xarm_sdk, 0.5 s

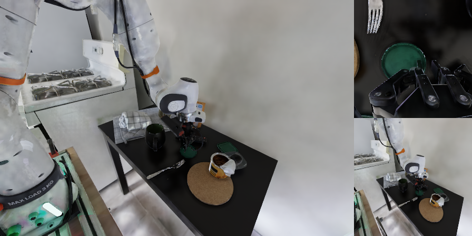R 522 -97 15, 0 0 -100, 21 98 0, 22. Camera 107 -432 510, 62 58 -53, 70 -71 3
arm.set_servo_cartesian([522.3, -96.9, 14.8, -179.9, 0.2, 167.8])
arm.set_gripper_position(223)

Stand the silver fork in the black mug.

arm.set_servo_cartesian([494.5, -101.9, 73.7, -180.0, -0.8, 166.8])
arm.set_gripper_position(331)
